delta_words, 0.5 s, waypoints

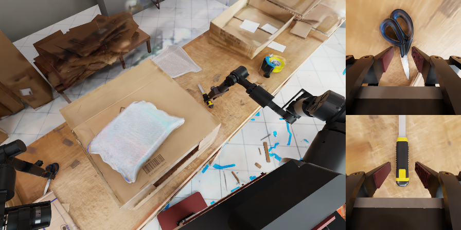R 259 1075 761, -12 94 32, 93 0 36, 60. L -702 1085 236, 0 100 1, 98 0 -21, 44. Camera 1110, 0 86 51, 100 0 0

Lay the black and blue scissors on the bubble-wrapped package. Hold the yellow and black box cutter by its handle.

R right 1 down 12 near 1 tipaway 0 open 2 L down 9 open 1
